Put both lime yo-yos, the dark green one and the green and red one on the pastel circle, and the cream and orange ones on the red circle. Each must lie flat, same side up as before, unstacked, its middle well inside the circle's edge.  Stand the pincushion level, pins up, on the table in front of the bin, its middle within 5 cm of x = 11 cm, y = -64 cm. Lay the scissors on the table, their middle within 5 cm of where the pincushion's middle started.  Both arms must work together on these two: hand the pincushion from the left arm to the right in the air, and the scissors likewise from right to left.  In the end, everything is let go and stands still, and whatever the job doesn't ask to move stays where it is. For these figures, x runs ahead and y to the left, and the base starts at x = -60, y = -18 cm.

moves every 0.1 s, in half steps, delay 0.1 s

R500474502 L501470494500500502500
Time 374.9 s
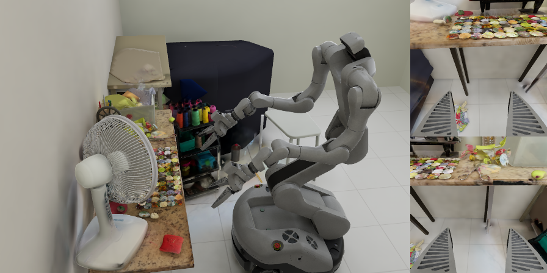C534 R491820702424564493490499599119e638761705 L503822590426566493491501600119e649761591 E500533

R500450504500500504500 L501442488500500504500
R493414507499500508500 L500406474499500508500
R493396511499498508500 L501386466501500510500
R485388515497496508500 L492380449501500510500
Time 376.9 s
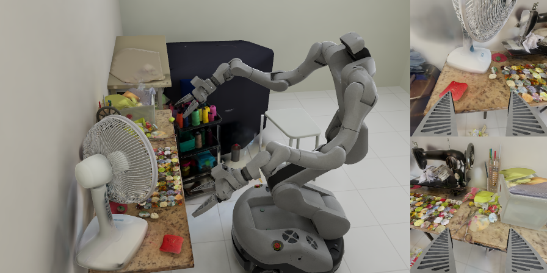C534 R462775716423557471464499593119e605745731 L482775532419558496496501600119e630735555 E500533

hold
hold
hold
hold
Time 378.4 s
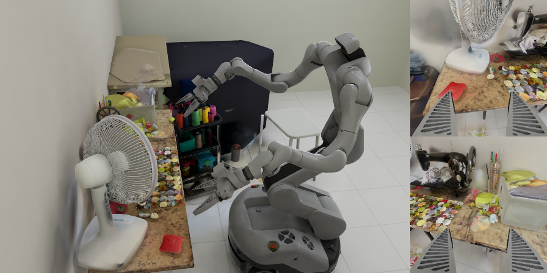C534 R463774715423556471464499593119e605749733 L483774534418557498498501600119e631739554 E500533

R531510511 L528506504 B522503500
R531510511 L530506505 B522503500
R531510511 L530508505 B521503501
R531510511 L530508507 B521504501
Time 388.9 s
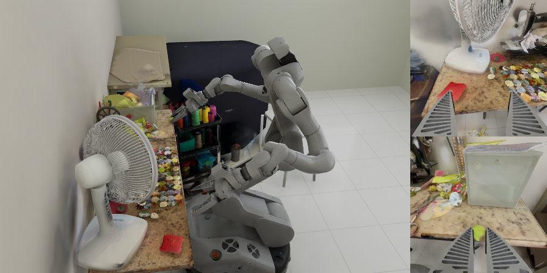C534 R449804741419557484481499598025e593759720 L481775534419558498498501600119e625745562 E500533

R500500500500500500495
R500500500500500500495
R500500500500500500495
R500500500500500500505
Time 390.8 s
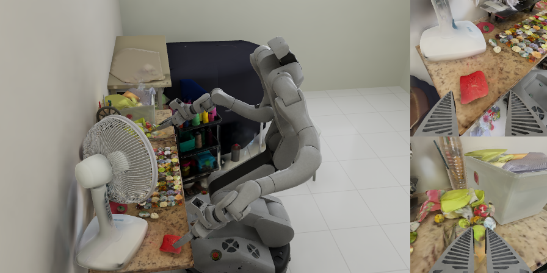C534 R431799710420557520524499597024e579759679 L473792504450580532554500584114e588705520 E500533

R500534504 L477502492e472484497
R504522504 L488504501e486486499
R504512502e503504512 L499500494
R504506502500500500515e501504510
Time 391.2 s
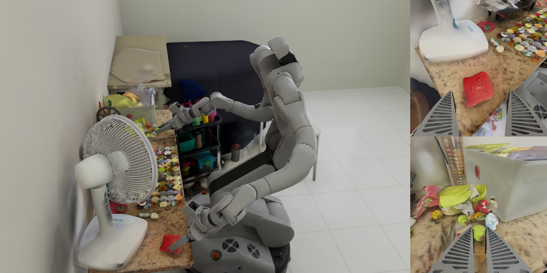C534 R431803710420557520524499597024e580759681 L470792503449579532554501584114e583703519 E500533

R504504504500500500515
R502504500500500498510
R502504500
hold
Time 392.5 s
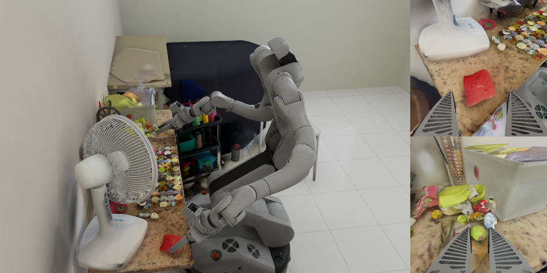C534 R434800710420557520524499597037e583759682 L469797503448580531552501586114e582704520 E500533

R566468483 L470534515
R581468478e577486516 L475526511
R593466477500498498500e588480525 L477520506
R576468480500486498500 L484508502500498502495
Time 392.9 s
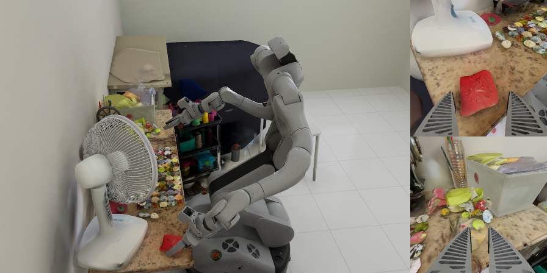C534 R448791707420556521524499597037e593757684 L464804506448580530550500586114e579708520 E500533

R554472481498478496500 L490500499500498502495
R527474487501470494500 L496498498500500500489
R513472487501464494500 L498498498500500500489
R495468489500456496500 L500498498500500500489
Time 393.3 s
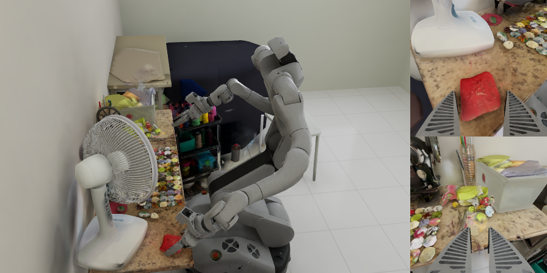C534 R455787705420560505506498600037e596758697 L463804506448580530550500587098e578709521 E500533

R483464488500452496500 L500500498500500500489
R477464490502450496500 L500502500500500500489e498490498
R478470496503452494500e419470703 L500500500500500500489e498490498
R479476504505460494500e435454666 L500496496498500500489
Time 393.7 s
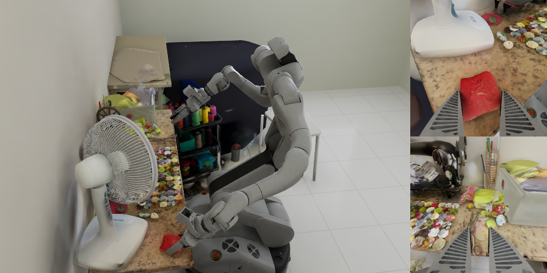C534 R452781703425562478472501596037e585759722 L463804506448580530550500587081e578708520 E500533

R479478508506470497500 L500500500500500500489
R488486495502478498500 L502502502500500500489
R492488495500484500500e489458567 L500502500500500500489
R499494494500490500500e497470546 L500500500500500500495
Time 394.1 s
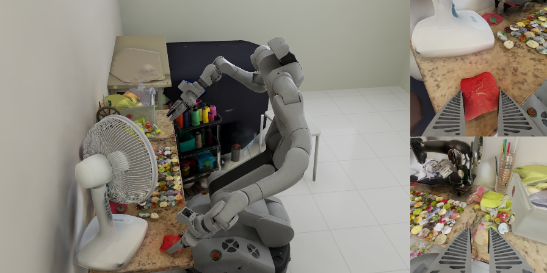C534 R448777704430563467457500590037e577752742 L463805506448580530550501587075e578708520 E500533

R502504500 L498498502500500500495
R504502496 L498498502500500500495
R505502494 L500498502500500500505
R505502494
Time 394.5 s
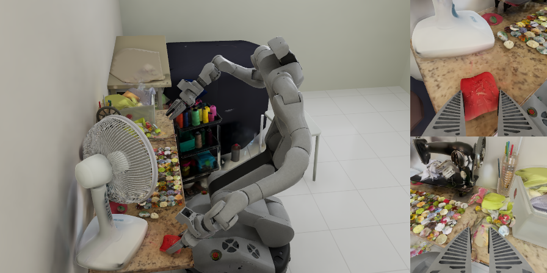C534 R448777704430564467456498590037e577750746 L463804506448580530550501587075e578708520 E500533

R505502494
R505502494
R502502496
hold
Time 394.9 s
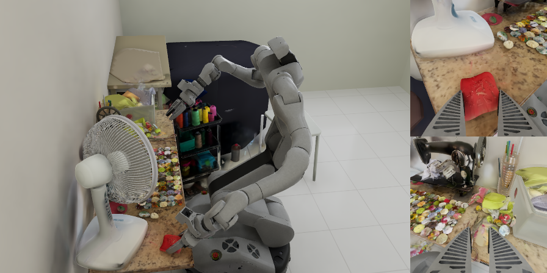C534 R449777704430564467456499590037e577750747 L463804506448580530550501587075e578707520 E500533

hold
hold
L500478498
L502456498
L508454501
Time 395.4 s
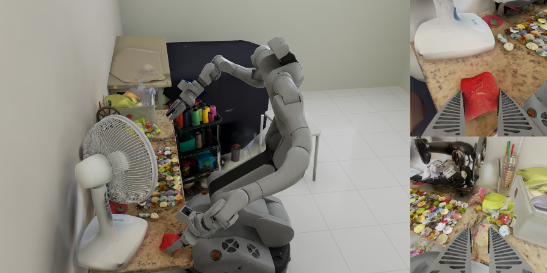C534 R448777704430564467456499590037e577749747 L463799506447579529549501587075e579706520 E500533

Re504480524 L514464503
Re505474531 L511472531500508498500
R497500510 L506478559500514498500
R497494492502490498540 L496480594500522498500
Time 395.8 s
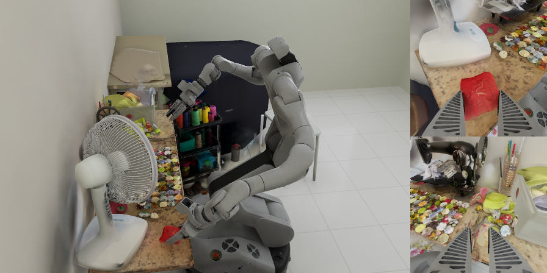C534 R449777703431564466455499590037e577745752 L463792511448579532553501585075e582702519 E500533

R496488481504480498540 L492480614500526498500
R489478473506466499540e456416580 L489480626500526500500e492504501
R486472462508456497532e439398586 L485478625500526500500e486508501
R488476459510452497521 L485480627500528500500
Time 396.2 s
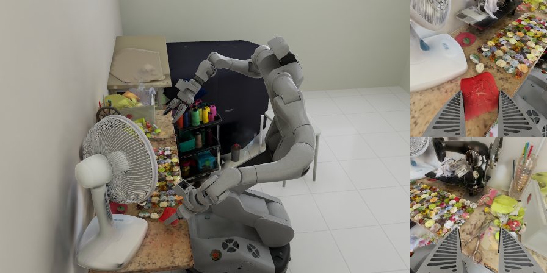C534 R449775697442567454437499577097e570736760 L462789535456580541568500574075e580701519 E500533

R484474458510450497508 L478470622500528502500
R480468460508450499500 L476466622500528504500
R474460463510452501500 L474462622500528504500
R472456463510452503500e399430506 L473462624500528504500
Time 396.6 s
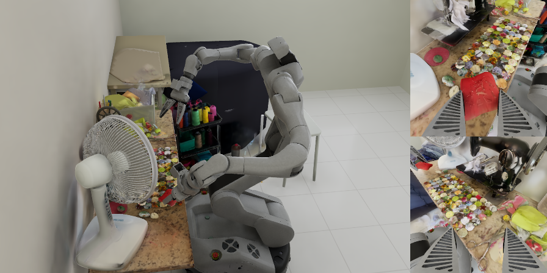C534 R450774689462572441415499553104e556721768 L460787557464580548579499561075e574702520 E500533

R461440464508452505500e390484477 L470456622500528504500
R455430451505452507500e378516453 L468456621502528504500
R454422437503448506500e367516440 L465454623501526506500
R458426435501454506500e381502442 L467456625501526506500
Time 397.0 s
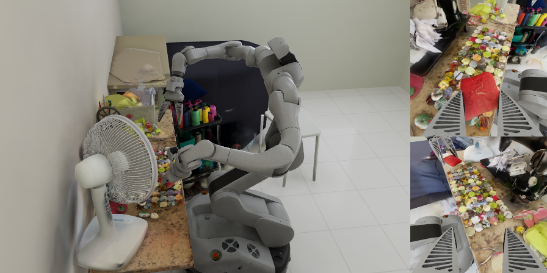C534 R450773681488577438402501521104e537717764 L457782585476580555590499543075e560705522 E500533

R460430442501464508500e404486452 L471458628501528506500e413498523
R466442442499472508500 L469458628499528506500e407488529
R478458437500474504500 L463452623499528506500
R488470422498482502500 L467456623501526506500
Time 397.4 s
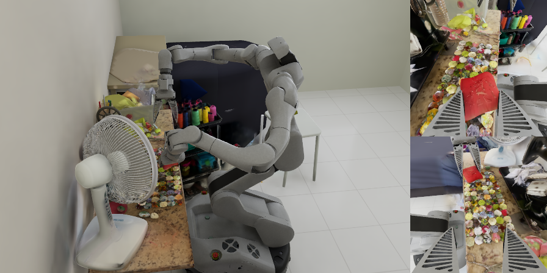C534 R447766668503579439400501497104e519717753 L454777610486580558597499524074e543706528 E500533

R486466418496490504500 L470460622502526504500
R502484422496494500500e468480479 L478470600500520502500e421472542
R509494427e475478485 L480472580502516504500e438462534
R489480447496504504500 L477472550501510506500
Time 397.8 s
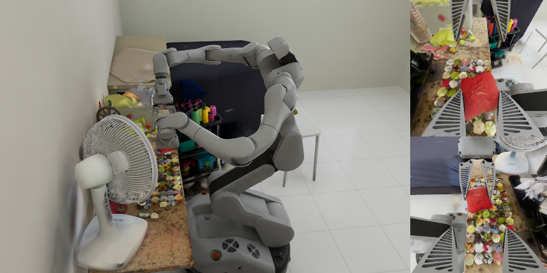C534 R447764653506580440400500490104e511715746 L451773630494580560599499510074e529705536 E500533

R494488461496504502500 L484480537500508504500
R498496480 L494490519
R497498494e503488510 L495496506e492484503
R494498499e505488515 Le496484500
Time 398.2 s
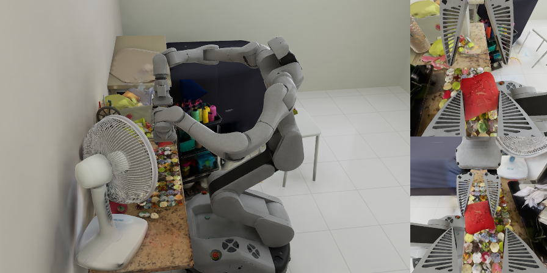C534 R448763648506580440400501491104e508713744 L450772635496580560600500507074e524702538 E500533

R488492503496504502500 L494496497
R492496503 L496496498
R494498503
hold
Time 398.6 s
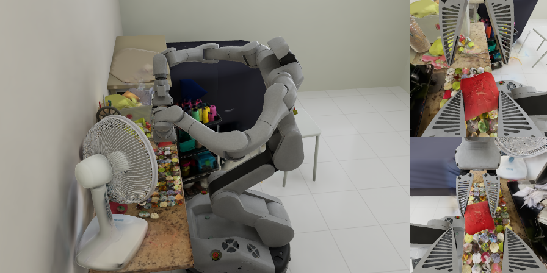C534 R446762648505579439400499492104e508712745 L450771635495580560600501507074e524700538 E500533

hold
hold
hold
R501518488
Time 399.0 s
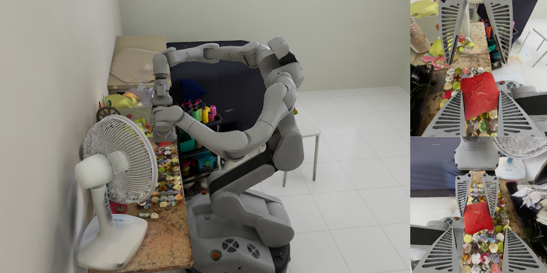C534 R446762648504579438400499492104e509713745 L449771635495580560600501507074e524700538 E500533

R502532476
R507540469
R505542468e497504492
R502536476e496498496
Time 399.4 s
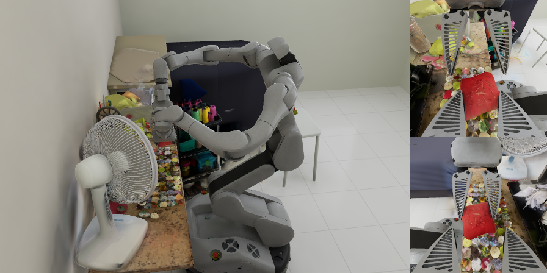C534 R448770643505579439400501492104e508714744 L449771635495580560600501507074e524700538 E500533

R494512479
R495502485498498502495
R499500492500498502495
R500500498500500502489
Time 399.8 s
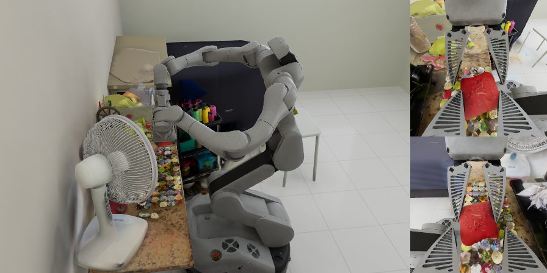C534 R447772640505578438400500492099e508715743 L449771635495580560600501507074e524700538 E500533

R500500500500500500489
R500500502500500500489
R500498500500500500489
R502498498500500500489
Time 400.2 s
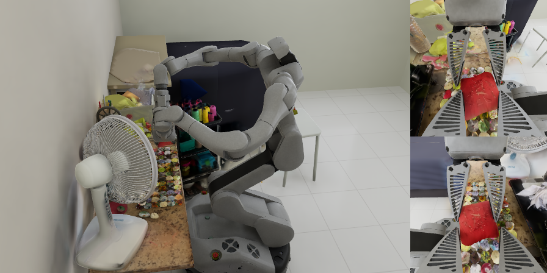C534 R447772640504578438400499492080e508715743 L449771635495580560600501507074e524700538 E500533

R500498500500500500489
R500498500500500500489
R500498500500500500489
R500498500500500500489
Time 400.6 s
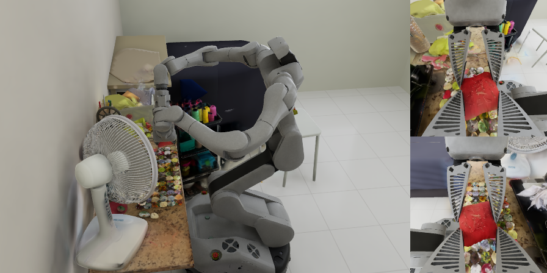C534 R447772640504578438400499492070e508715743 L450771635495580560600501506074e524700538 E500533

R500498500500500500495
R500498500500500500495
R500500500500500500495
R500500500500500500505
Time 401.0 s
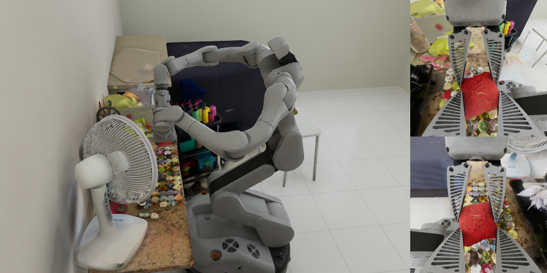C534 R447772640504578438400499492070e508715743 L450771635495580560600501506074e524700538 E500533

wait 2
L498500500500500500536
L498500500500500500536
L500500500500500500522
L502502502
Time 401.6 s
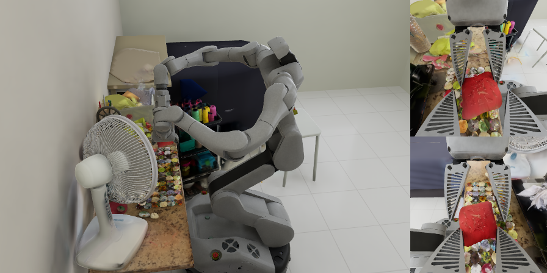C534 R447772640504578438400499492070e508715743 L449771634495580560600501507109e524700538 E500533

hold
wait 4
L502482484
L503462470
R501504528500508500500 L503448452
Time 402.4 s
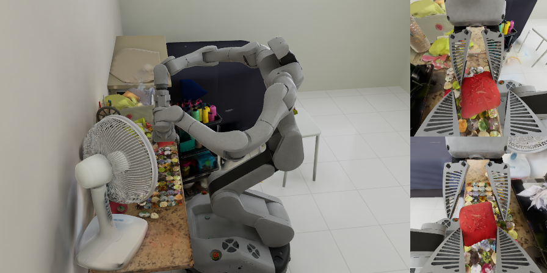C534 R447772640504578438400499492070e510715745 L450768632495580560600501506109e526698536 E500533

R504508557500516500500 L505450446502498500500e528446467
R510522598502530498500 L508466441504496500500e538448462
R516530622502538498500 L501474430506492503500
R520538641502542498500 L504488444504492500500
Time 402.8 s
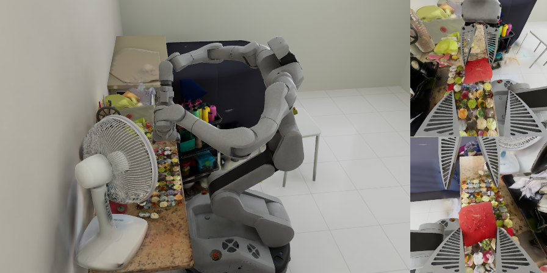C534 R447772655493577437400498510070e520712756 L452761621494578562600501509109e531691531 E500533

R521540647502542496500 L506498460502494500500
R521540647504542496500 L506498483e515478488
R519536647504544498500 L503500492e507476495
R519534647502544498500 L492488495
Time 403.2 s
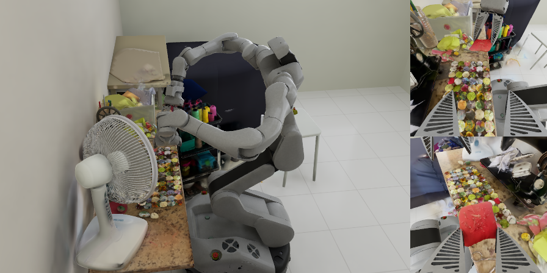C534 R447774680475577442407496536070e539707769 L453762617493578563599500511109e535689528 E500533

R544560661501552492500e648594503 L494490497
R556574701499566488500e674622493 L498494500
R559580749499580488500e696630486 L500496500
R564584796499592486500e715622482 Le500478498
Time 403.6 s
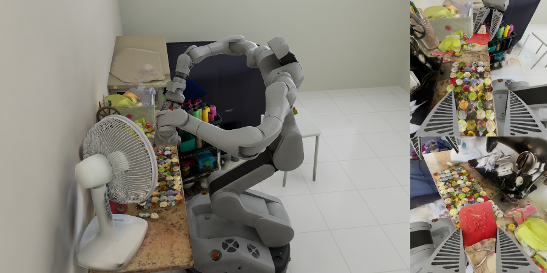C534 R446774686466575443411495545070e551714769 L453761617493578563599501511109e535687528 E500533

R571592833502598484500e719602478 Le498476500
R575596845504600482500e706578475 L490486495
R582596818504592482500e674556472
R574590735502570484500e616538472 L504506500
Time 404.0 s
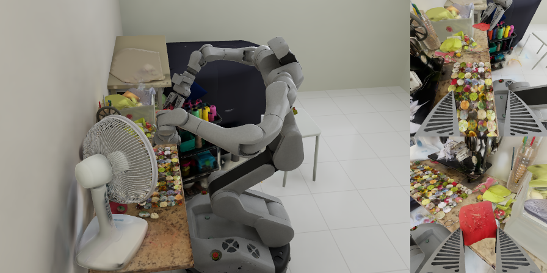C534 R452782735445577466444497583070e572728766 L452760616492577563599501511109e535685527 E500533

R543564647499546492500 L502506500
R502544597498532498500
R483542569500524498500 Le498480500
R457542526500512500500 Le498478500
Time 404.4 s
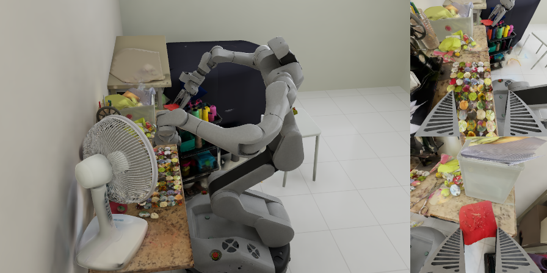C534 R456793757442579480467500594070e582733762 L454763617494578563599499511109e535684527 E500533

R442542498 L492488497
R443532490
R452524495 L504506500
R464522496 L504506500
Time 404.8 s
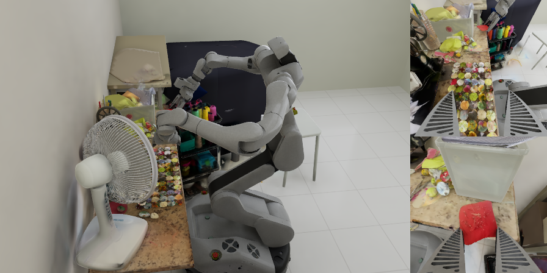C534 R448802755442579480468501595069e576737760 L452761617492578563599501511109e535682527 E500533

R472520499
R482510502
R489502505 Le498488500
R496500504502500500528 Le498488500
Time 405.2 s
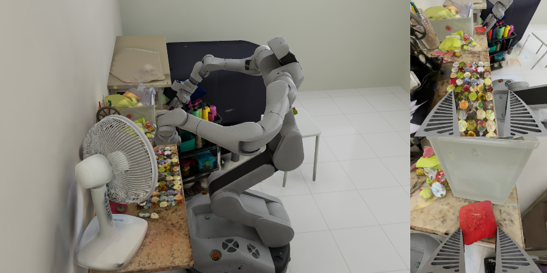C534 R444804755441578480469501595069e573738759 L453762617493578563599500511109e535682528 E500533

R498502504502500500528 L494492497
R498502502502500500518
hold
hold
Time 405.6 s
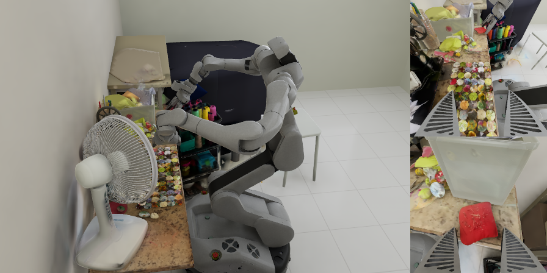C534 R444804755441578481469500595096e573738759 L452761617492577563599501511109e535681528 E500533

hold
hold
hold
hold
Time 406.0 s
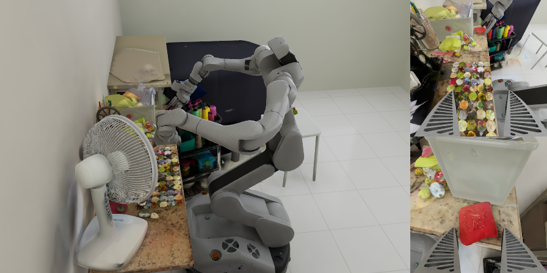C534 R444804755441578481469500595096e573737760 L453761617493578563599501511109e535681528 E500533

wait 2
R508480503
R518460506
R531450507
R542454502
R538466482498502498495
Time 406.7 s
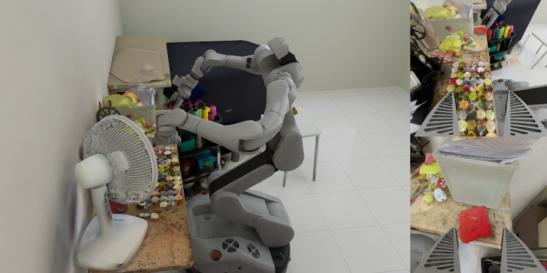C534 R447794758440578482469498595096e576737760 L453761617493578563599501511109e535681528 E500533

R534476461496504500495
R521482428495508506489
R514488401497512510489e523554448
R507492374495514514489e515568427
